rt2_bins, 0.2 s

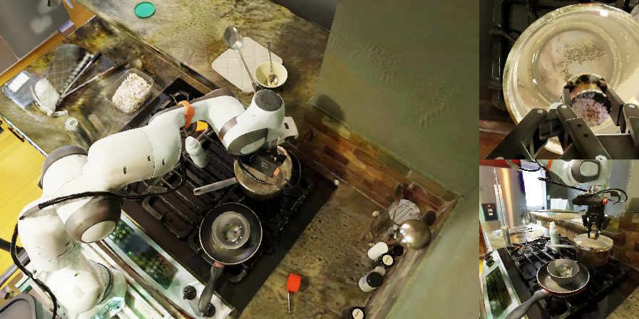R 605 -188 198, 0 -1 -100, -16 99 -1, 40. Camera 153 -486 1297, 34 30 -89, 64 -77 -1

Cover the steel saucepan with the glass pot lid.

0 128 128 128 128 128 128 255
